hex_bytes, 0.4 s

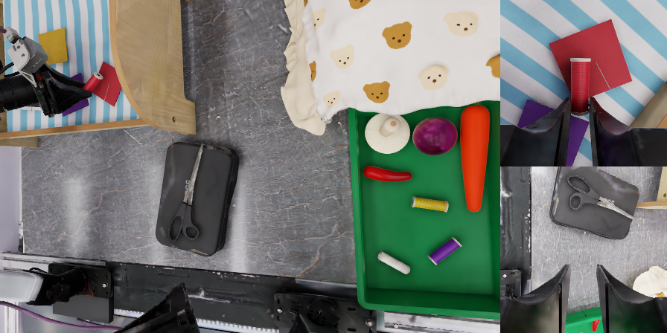R -233 411 -198, -60 76 24, -11 -37 92, 30. L -549 554 166, 58 71 40, 63 -9 -77, 19. Camera 675, -29 96 0, 96 29 0

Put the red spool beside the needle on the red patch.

800800800800800800A9F7AF7FA8507E87D97D7ED7
